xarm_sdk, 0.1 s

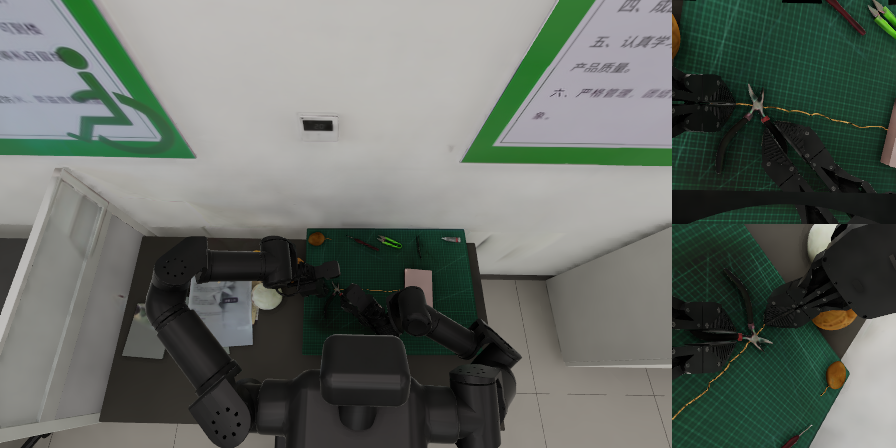R 298 6 28, 39 41 -82, 72 -69 0, 12. L 328 85 21, 4 -28 -96, -99 -16 0, 0. Camera 71 45 1221, 39 0 -92, 2 -100 1
right.set_servo_cartesian([298.2, 6.1, 28.4, -179.9, -34.7, 46.2])
right.set_gripper_position(96)
left.set_servo_cartesian([327.9, 85.2, 21.1, 179.9, -16.4, -81.0])
left.set_gripper_position(0)

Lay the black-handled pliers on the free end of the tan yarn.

right.set_servo_cartesian([297.9, 6.2, 22.4, -179.8, -34.7, 45.9])
right.set_gripper_position(0)
left.set_servo_cartesian([327.7, 84.9, 20.8, 179.8, -16.4, -81.0])
